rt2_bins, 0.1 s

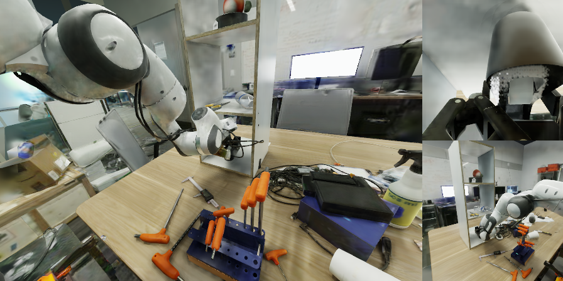R 852 55 93, 67 -4 -74, 7 100 1, 59. Camera 203 -278 479, 73 53 -42, 55 -83 -8

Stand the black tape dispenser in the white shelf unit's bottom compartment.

0 132 129 125 129 128 128 198
